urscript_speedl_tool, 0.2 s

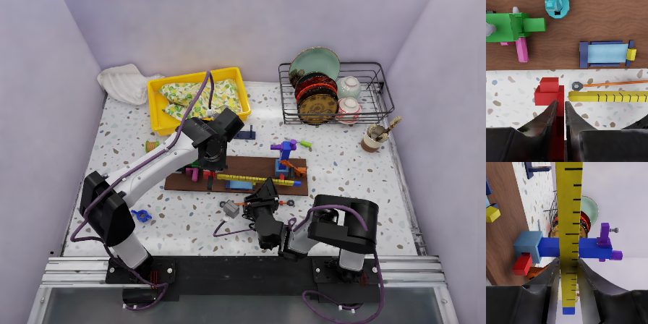R 78 850 402, -18 8 98, 5 -99 9, 18. L -82 801 428, -2 92 40, 100 5 -6, 8. Camera 966, 0 87 49, 100 -1 0

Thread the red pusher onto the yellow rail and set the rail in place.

speedl(in_tool([0.000, 0.000, 0.000, 0.00, 0.00, 0.00]), a=5) # right
rq_move(247) # right
speedl(in_tool([0.001, 0.000, -0.002, 0.00, 0.00, 0.00]), a=5) # left
rq_move(255) # left
